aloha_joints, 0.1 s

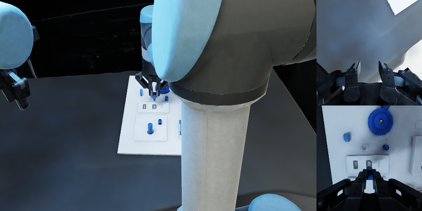R joints -178 -73 112 -128 -90 14, 521 -95 93, -1 0 -100, -20 -98 0, 12. L joints -205 -117 117 -90 -89 18, 328 247 311, 0 2 -100, -69 -72 -2, 36. Camera -124 0 723, 67 -11 -73, -16 -99 0
[-3.578, -2.042, 2.042, -1.566, -1.552, 0.321, 0.42, -3.104, -1.278, 1.956, -2.241, -1.566, 0.242, 0.14]

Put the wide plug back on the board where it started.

[-3.578, -2.042, 2.042, -1.566, -1.552, 0.321, 0.42, -3.104, -1.282, 1.956, -2.239, -1.566, 0.242, 0.00]
